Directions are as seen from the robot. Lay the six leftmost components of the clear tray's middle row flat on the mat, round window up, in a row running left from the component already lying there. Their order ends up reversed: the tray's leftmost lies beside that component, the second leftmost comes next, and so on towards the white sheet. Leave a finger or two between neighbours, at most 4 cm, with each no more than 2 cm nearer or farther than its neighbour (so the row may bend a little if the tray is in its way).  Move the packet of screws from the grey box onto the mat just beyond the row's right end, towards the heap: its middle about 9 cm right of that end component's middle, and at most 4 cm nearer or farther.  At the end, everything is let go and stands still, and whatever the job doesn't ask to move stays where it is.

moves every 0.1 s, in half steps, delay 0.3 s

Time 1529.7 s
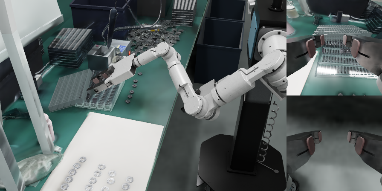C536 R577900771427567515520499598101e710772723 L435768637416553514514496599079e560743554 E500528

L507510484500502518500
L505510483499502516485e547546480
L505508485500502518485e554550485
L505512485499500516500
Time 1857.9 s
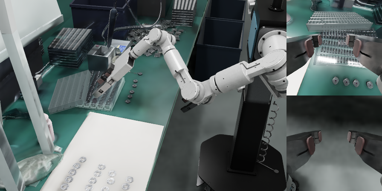C536 R576900771427567515520499598101e710772723 L441773640434574509510497599100e555728568 E500528

hold
hold
hold
hold
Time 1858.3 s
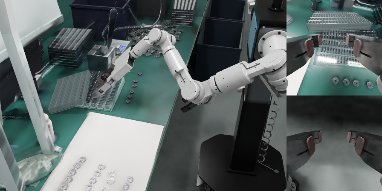C536 R576900771427567515520499598101e710772723 L441773640434574509510497599100e555728568 E500528

hold
hold
hold
hold
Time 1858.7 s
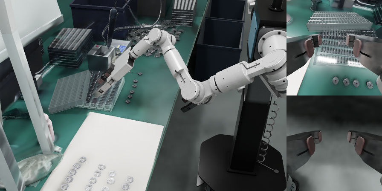C536 R576900771427567515520499598101e710772723 L441773640434574509510497599101e555728568 E500528

hold
hold
hold
hold
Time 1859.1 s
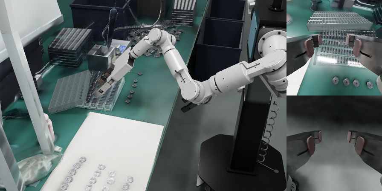C536 R576900771427567515520499598101e710772723 L441773640434574509510497599100e555728568 E500528

hold
hold
hold
hold
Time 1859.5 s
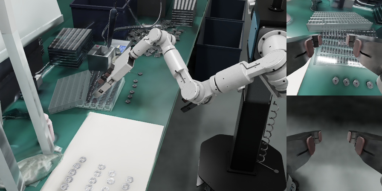C536 R576900771427567515520499598101e710772723 L441773640434574509510497599100e555728568 E500528

hold
hold
hold
hold
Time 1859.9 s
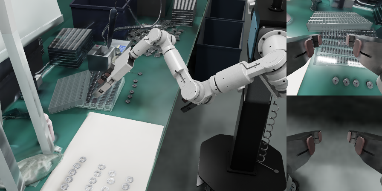C536 R576900771427567515520499598101e710772723 L441773640434574509510497599101e555728568 E500528

hold
hold
hold
hold
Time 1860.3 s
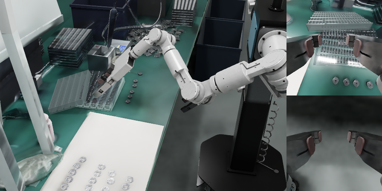C536 R576900771427567515520499598101e710772723 L441773640434574509510497599101e555728568 E500528

hold
L500502498
L497506496
L497506496
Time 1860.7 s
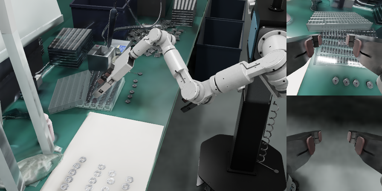C536 R576900771427567515520499598101e710772723 L441773640434574509510497599101e555728568 E500528

L498504498e491492487
L498504498e491490485
L497504496
L500504498
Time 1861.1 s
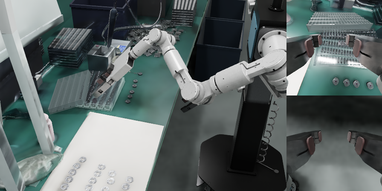C536 R576900771427567515520499598101e710772723 L441774640434574510510496599102e554728567 E500528

L500506500
L500506500
L500504500
L500504500
